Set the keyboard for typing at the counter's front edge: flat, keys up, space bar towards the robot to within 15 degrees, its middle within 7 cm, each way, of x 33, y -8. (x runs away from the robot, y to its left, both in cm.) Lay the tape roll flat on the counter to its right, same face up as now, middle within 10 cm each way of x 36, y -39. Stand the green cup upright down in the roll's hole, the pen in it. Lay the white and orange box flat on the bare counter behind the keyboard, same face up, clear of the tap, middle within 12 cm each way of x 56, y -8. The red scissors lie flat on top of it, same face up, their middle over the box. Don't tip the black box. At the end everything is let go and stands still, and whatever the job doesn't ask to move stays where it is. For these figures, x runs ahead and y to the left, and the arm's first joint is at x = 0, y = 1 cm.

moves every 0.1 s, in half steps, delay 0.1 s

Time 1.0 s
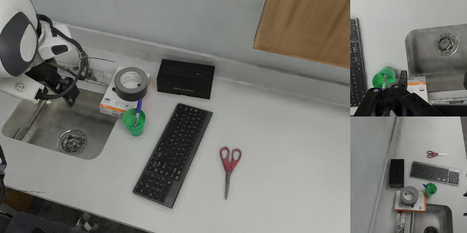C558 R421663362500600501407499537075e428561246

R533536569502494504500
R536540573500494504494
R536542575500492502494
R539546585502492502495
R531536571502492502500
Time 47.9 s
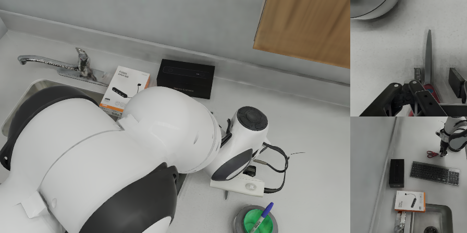C558 R536728332498600499402498519040e473581279

R513524513
R513520513
R513518513
R513516513504498496460
R513516513504498496460
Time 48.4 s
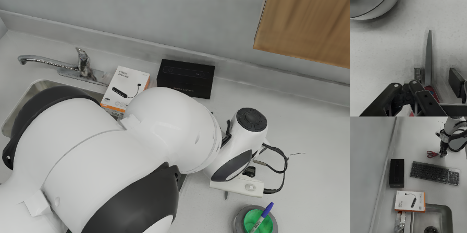C558 R536729332498600499402499519037e473582280

R511516509502498496463
R509512505502498498472
R506508503500500498481
R504504500500500500489
R502504498500500500489
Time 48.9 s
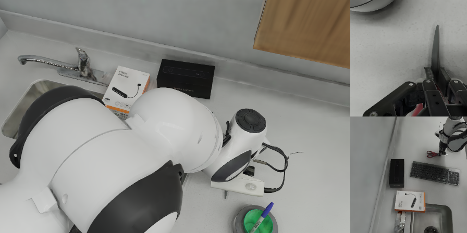C558 R537730334500600500402500519011e474582281

R500504496500500500489
R500504496
R500504496
R500504496
R500504496
R500504496
R500504496
R500504496
R500504496
R500504496
R500504496
R500504496
R500504496
R500504496
R500504496
R500504496
R500504496
R500504496
R496480500
R492456503
R468432523498502500490
R442408542498502502490
R419404554498506504490
R407408558498508504490
R403420552496508504490
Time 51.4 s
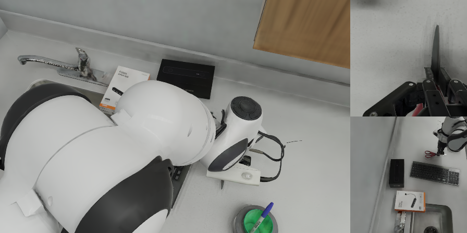C558 R531722343500600502402499518011e470580280

R421440530496508502490
R420448524494510503490
R420450524494510505490
R413448533494510505490
R424450526496508502490
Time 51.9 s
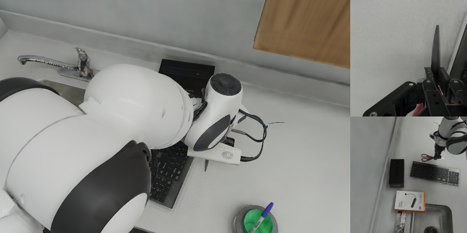C558 R519717353498600502402498520011e464577280

R422448528496508502490
R421448530496510502490
R413448535494510505490
R426452526494510503490
R425452530494510503490
